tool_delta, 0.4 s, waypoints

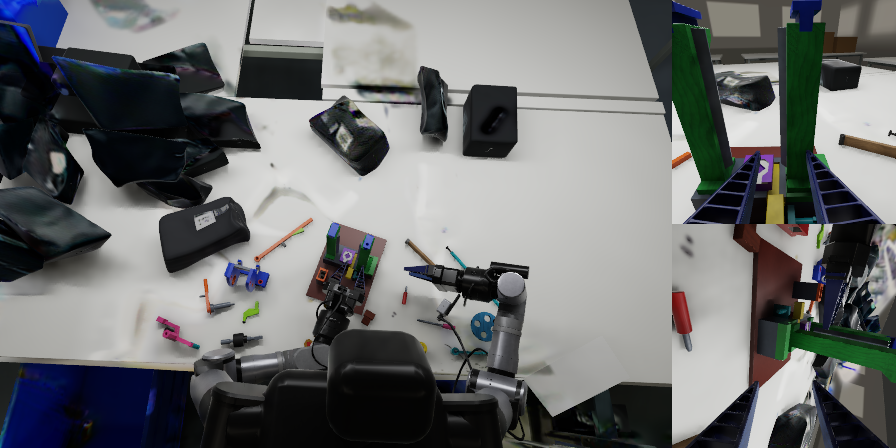R 237 1188 331, -87 44 22, -44 -90 3, 51. L 75 1182 349, 35 0 94, 94 -1 -35, 45. Camera 1298, 2 93 38, 100 -2 0

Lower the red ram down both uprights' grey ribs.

R546524566530526456521 L515449480501499500501
